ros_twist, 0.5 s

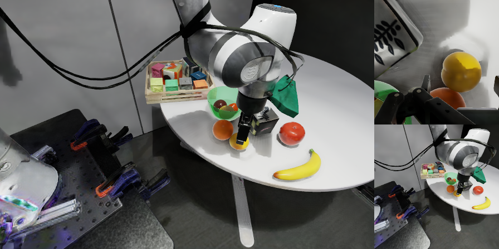R 543 -212 62, 2 -1 -100, -88 -48 -2, 84. Camera 155 -388 493, 47 53 -71, 75 -66 0

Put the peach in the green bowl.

twist: {linear: {x: -0.015, y: 0.007, z: -0.044}, angular: {x: 0.02, y: 0.04, z: 0.00}}
gripper: {position: 0.083}
